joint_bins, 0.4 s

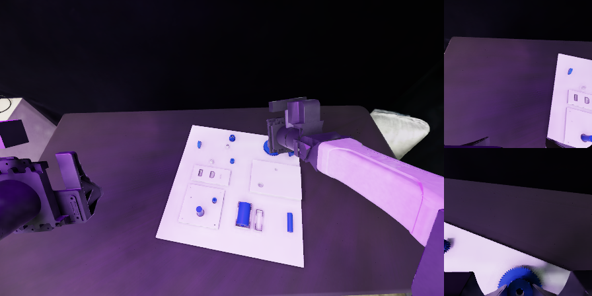R joints 5 121 83 -7 -1 -1, 524 -202 35, 70 8 -71, 11 -99 0, 30. L joints -1 72 72 -43 0 -1, 333 243 231, 73 -1 -68, -1 -100 0, 74. Camera 210 -1 554, 52 -5 -85, -9 -100 0

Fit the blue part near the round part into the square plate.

141 112 130 133 128 128 0 128 128 128 128 128 128 254
